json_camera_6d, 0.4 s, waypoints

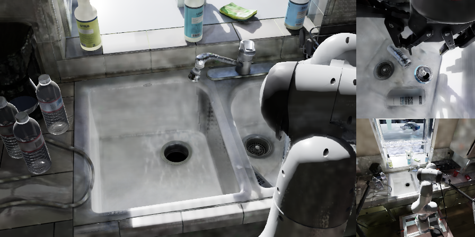R 412 104 1225, 3 73 68, 49 59 -64, 87. Camera 890, 0 -71 -71
{"arm": {"position": [0.412, 0.104, 1.225], "rotation": [0.870, -0.355, 0.342, 0.493, 0.585, -0.644], "gripper": 0.087}}

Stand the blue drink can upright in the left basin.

{"arm": {"position": [0.370, 0.106, 1.213], "rotation": [0.871, -0.347, 0.347, 0.491, 0.584, -0.646], "gripper": 0.087}}
